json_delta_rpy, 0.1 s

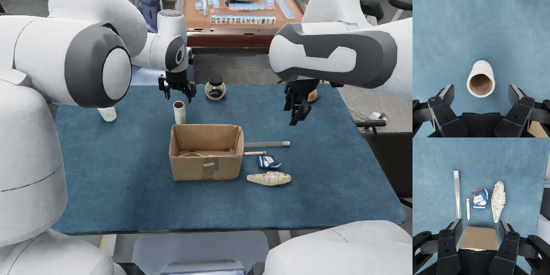R 400 -273 284, 0 -2 -100, -100 -2 0, 51. L 623 74 134, 0 1 -100, -28 -96 -1, 76. Camera -85 -18 779, 62 -2 -78, -1 -100 2

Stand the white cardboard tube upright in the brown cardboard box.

{"left": {"position": {"x": 0.3, "y": -0.4, "z": -3.0}}}
